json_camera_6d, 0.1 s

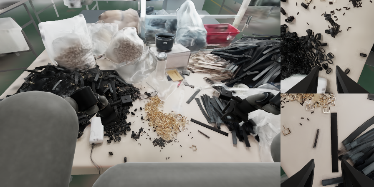R 391 103 647, -36 49 80, 50 -62 60, 40. L -105 122 625, 32 57 75, 35 67 -66, 26. Base. Camera 690, 1 -70 -72
{"right": {"position": [0.391, 0.103, 0.647], "rotation": [-0.791, -0.612, 0.019, 0.496, -0.623, 0.604], "gripper": 0.040}, "left": {"position": [-0.105, 0.122, 0.625], "rotation": [0.882, -0.471, -0.016, 0.346, 0.670, -0.657], "gripper": 0.026}, "base": [0.000, 0.000, 0.000]}

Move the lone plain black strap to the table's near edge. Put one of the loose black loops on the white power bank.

{"right": {"position": [0.391, 0.103, 0.647], "rotation": [-0.791, -0.612, 0.020, 0.497, -0.623, 0.604], "gripper": 0.040}, "left": {"position": [-0.105, 0.123, 0.625], "rotation": [0.882, -0.471, -0.016, 0.346, 0.669, -0.658], "gripper": 0.026}, "base": [0.007, 0.000, 0.000]}
